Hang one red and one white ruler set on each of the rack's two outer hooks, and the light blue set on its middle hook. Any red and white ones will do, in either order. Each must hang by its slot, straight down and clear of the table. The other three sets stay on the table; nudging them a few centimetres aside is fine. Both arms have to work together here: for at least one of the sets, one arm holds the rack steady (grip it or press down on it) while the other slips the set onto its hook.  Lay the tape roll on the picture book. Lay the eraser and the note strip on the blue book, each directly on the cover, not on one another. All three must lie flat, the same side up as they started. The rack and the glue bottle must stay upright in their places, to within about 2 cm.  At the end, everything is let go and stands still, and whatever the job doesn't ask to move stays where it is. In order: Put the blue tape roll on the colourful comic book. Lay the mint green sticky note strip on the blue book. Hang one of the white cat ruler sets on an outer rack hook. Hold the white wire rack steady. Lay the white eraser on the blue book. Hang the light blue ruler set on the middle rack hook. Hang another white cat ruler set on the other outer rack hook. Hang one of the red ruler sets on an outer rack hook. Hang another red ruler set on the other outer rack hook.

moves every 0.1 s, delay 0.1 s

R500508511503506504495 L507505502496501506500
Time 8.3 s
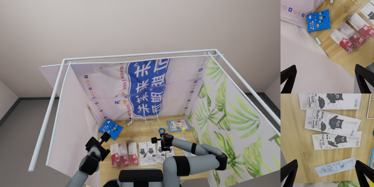C548 R543774355501600500501500600090e597687302 L433703329498582557578536450089e408679233

R499514523506513507495 L513512503492503512500
R502520527506517508492 L517514506490504516500
R500522522505516508492 L516514506490504516500
R499521522506515509492e499519507 L515514506490504516500
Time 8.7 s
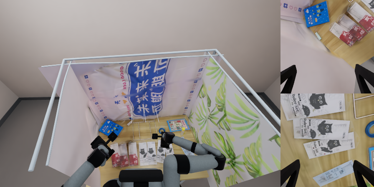C548 R542778363492599508519493598080e597693303 L438707331488587548571541443089e409666241

R500521523506516509492e498518506 L514514505491504516500
R500518525506516508492 L514516504490504516500
R497517526506515509492 L514515504490504516500e539455533
R497519523506515509492 L513517506490504515500e548457533
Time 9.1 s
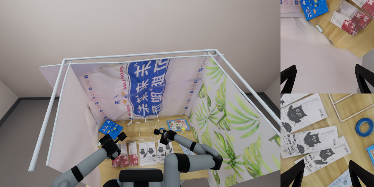C548 R543785374483597519542489590067e597701305 L445712333473588538559547434089e417649256

R499520522506516508492 L512517507490504516500
R498519522506515509492 L510525510488505515500
R497519523506515509492 L507533511486505515500
R499517520505514507492 L502537512486504512500e550487550
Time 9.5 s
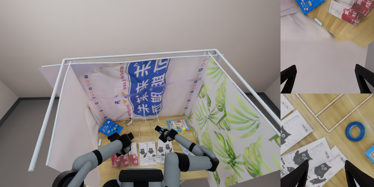C548 R543792383477592532562488578054e596711306 L451720337459587528546546424089e434636271

R498515517504512507492 L499537513487504510500e546494545
R497512516504510506492 L497535512488504509500
R499507510503506503492 L499522507493503505500
R498507510503506504492 L494524505492502503500
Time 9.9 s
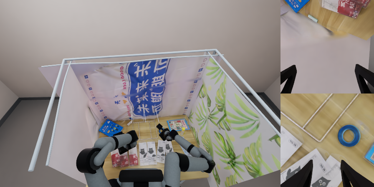C548 R543798390475588541574490566042e594720306 L452733342450585517537538415089e449634290

R499508515504509505492 L492528511492502503500
R500511517504511505495 L491537512490502503500e511517543
R497509509502506503500 L494525505492502503500e508512527
R497509511503507504500 L493524507493502502500
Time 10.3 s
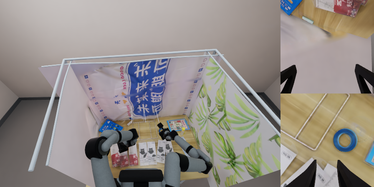C548 R543801395474584547582493557032e592725306 L450744346449585509534530411089e451638303

R500509518505510505500 L490529511492502501500
R500513518504511506500 L488533511491502501500
R498518518504510506500 L488534508491502501500e484529534
R498520523504511506500e478532501 L488534511492502500500e480533533
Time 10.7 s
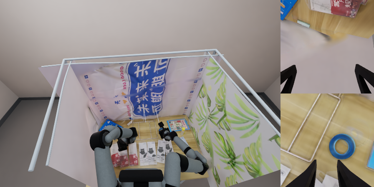C548 R543805402475580555589496546032e588732306 L448754351448586503531522407089e451645314

R498519522504510505500e476531502 L488533509492500500500
R495522519502506504500 L485531508492500500500
R494527518501502502500 L485531510493502500500
R496523517 L486529508493502501500e486528518
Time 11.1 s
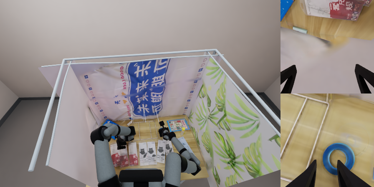C548 R544814410477576561594500535032e580742307 L443766357450586496530513406089e446656324

R495508512 L484529509494502501500e484529516
R495496508 L484531509494501499500
R497495505 L481529510494501500500
R498497502 L479528509494501500500
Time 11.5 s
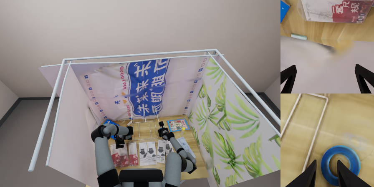C548 R544819412477576561594500535032e576744310 L438777362450586490528505404089e442666330

R498497502 L481529511496503499500e488526509
R498498502e497505498 L478529512496503500500e485528508
R499498502e497505497 L484521504496500500500
R497498501 L482518506498500500500
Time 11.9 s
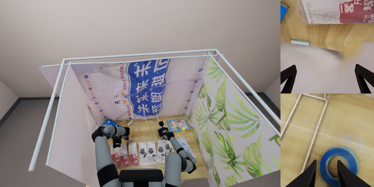C548 R544818414478575562594499535032e575744310 L430788367451586487525500403089e439675333

R498503497 L479521511499502499500
R500502498 L472525512498502499500e486524502
L479518504e485519500
L479517504499500499500
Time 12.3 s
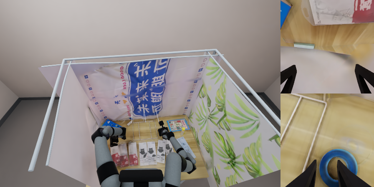C548 R544818414477575562594500535032e575745310 L423795372452587487523498403089e436682334

L475518509501501499500
L471521513501502499500
L478515506
L478515505500501500500e488515497
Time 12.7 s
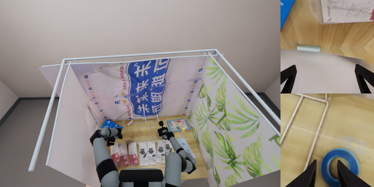C548 R543818413477575562594500535032e575745310 L414802376453588489522499402089e432688334

L475518508500502499500e487518497
L467522508500501499500
Re498505497 L473515502
Re497505497 L480514503500501499500
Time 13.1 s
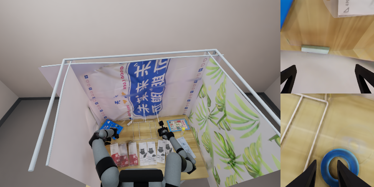C548 R544818414477575562594500535032e575745310 L403808380454588490520500402089e429694333

L483515506
R499501499 L480515506
L487512501500501500500
L493511499
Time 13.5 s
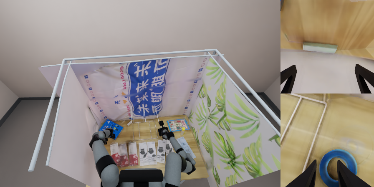C548 R544818414477575562594499535032e574746309 L395812382455589491520500402089e428700333

L494509500
L491508499
L492507500
L495506501
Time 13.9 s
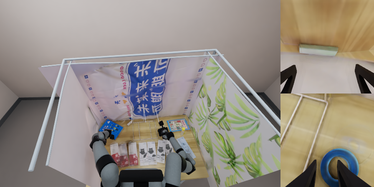C548 R544818413477575562594500535032e574746309 L393816382456589491519499402089e428703333

L495505501
L497505501
L497505501
L498505501
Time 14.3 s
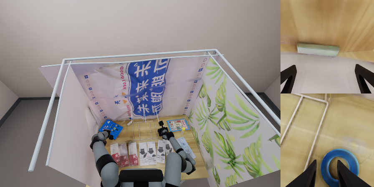C548 R543818413477575562594500535032e574746309 L390817381456589491520500402089e428704332

L499504502
L500502502
L501501502
L502501502
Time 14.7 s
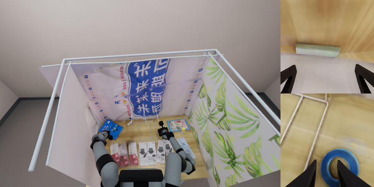C548 R543818413477575562594500535032e574746309 L389818381456589491520500402089e428706332

L502501502
L502501502
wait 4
R500507498500501501500 L497505502500503500500
R500514496 L493509504500505500500
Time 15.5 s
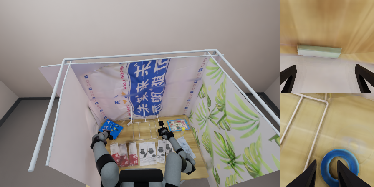C548 R543818414477575562594500535032e574747309 L389819382456589492518500402089e428706333

R500516496 L491512503500506500500
R501516496 L492513503499506500500
R500509499 L496510502499503500500
R499505500 L499508500
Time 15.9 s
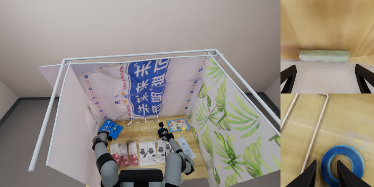C548 R544823413477575562594500534032e572748309 L386823384455589496510500400089e429711332

R500504500 L499506498
R501505500 L498506498
R501504500500501500495 L499505499
R501502500500501500495 L499504498
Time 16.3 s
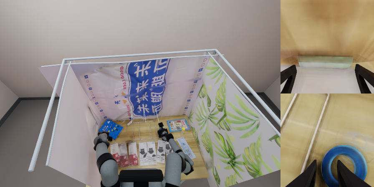C548 R543824413477575562594501534031e572748309 L386825384455589496510500400089e431714333

R501501500500500500492 L499504498
R501501499500500500492 L499503499
R502501500500501500492 L499502496
R502501500500501500492 L500501493
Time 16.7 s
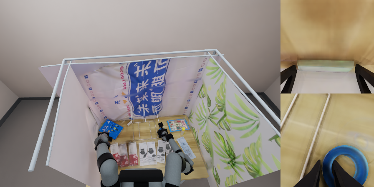C548 R543824413477575562594501534019e571749309 L386826384455589496510500400089e432715333

R502501500500500500492 L504500493
R501501499500500500495 L510501495
R502501499500500499495 L512501496
R501501499500500500506 L512500497
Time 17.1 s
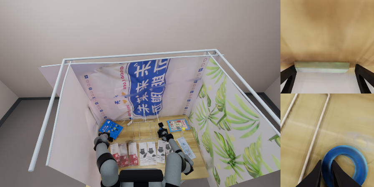C548 R543824413477575562594501534017e571749309 L388826383455589496510500400089e431714332

L514500496
L514500494
L513501493
L511500492
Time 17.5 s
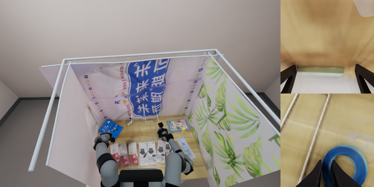C548 R543824413477575562594501534017e571749309 L393826382455589496510500400089e431712333

L510500490
L510500490
L508501489
L507501487
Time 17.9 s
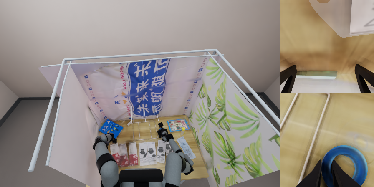C548 R543824413476574562594501534017e571749309 L398826380455589496509501400089e430710333

L507501485
L507501485
L499493494499498500495
L492487501499497500495
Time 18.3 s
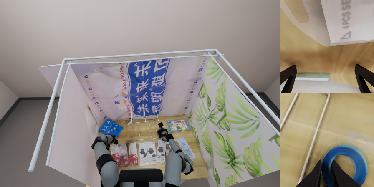C548 R543824413476574562594501534017e571749309 L401826377455589497509501400088e429708332

L488483506499497500492
L489486505499497500492
L490493503499497500492
L490496503499497500492
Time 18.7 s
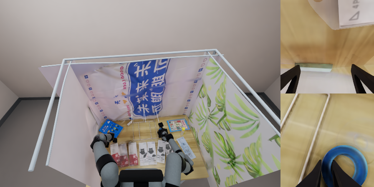C548 R543824413476574562594501534017e571749309 L399822379456590495511501401076e428705333

L489496503500497501492
L494498502499497500492
L495500501499497500492
L494499501499497500492
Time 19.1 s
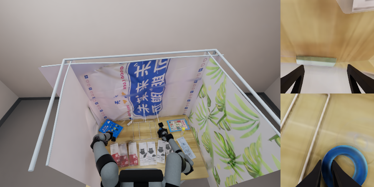C548 R543824413476574562594501534017e571749309 L395820380455589494515501401063e428705333

L497500501499498499492
L496499501499498499492
L496499501499499500492
L498500500499499500492
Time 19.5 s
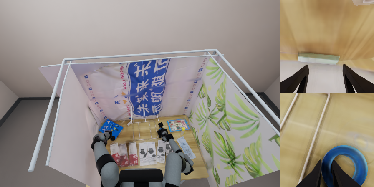C548 R543824413476574562594501534017e571749309 L393820381456589493518501402050e429706333

L500501499499499500495
L501501498
hold
hold
